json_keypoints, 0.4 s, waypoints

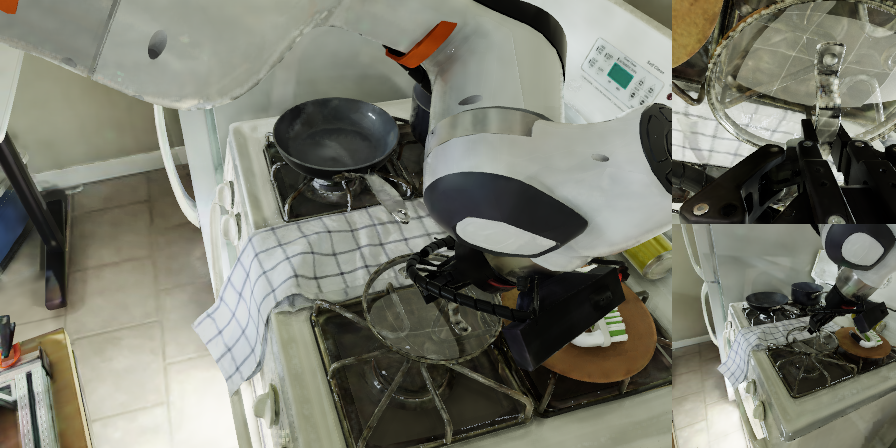R 569 -62 98, -7 49 -87, -99 -13 1, 16. Camera 273 -395 603, 32 65 -69, 90 -44 0
{"arm": {"points": [577.3, -120.4, 202.4, 587.0, -59.6, 97.9, 550.9, -64.2, 98.1]}}

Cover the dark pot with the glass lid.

{"arm": {"points": [585.3, -97.6, 299.5, 598.7, -38.4, 195.5, 578.7, -37.2, 195.5]}}
